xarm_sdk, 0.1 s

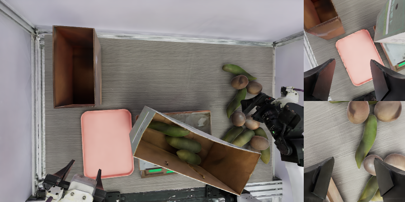R 431 -323 177, 60 -17 -78, -34 -94 -5, 73. L 283 290 381, 71 -29 -64, -38 -93 0, 65. Camera 455 204 852, -1 -17 -99, 0 -99 17
right.set_servo_cartesian([430.8, -322.6, 177.1, -176.1, -38.7, -22.2])
right.set_gripper_position(706)
left.set_servo_cartesian([283.5, 290.0, 380.6, 179.8, -50.6, -22.0])
left.set_gripper_position(628)

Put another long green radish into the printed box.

right.set_servo_cartesian([444.6, -354.6, 148.3, -177.0, -41.3, -33.6])
right.set_gripper_position(711)
left.set_servo_cartesian([283.6, 290.0, 380.5, 179.6, -50.5, -21.9])
left.set_gripper_position(629)
